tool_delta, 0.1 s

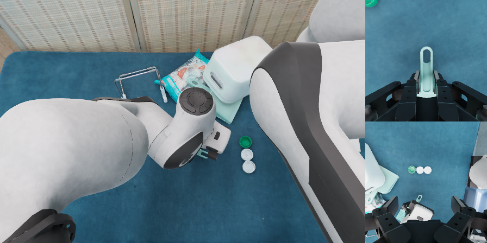R 189 490 202, 0 100 -5, 10 -5 -99, 85. L 26 797 224, 2 100 -2, -42 -1 -91, 20. Camera 858, -1 93 37, 100 1 0

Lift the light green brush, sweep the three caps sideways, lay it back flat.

L500491517501498499481
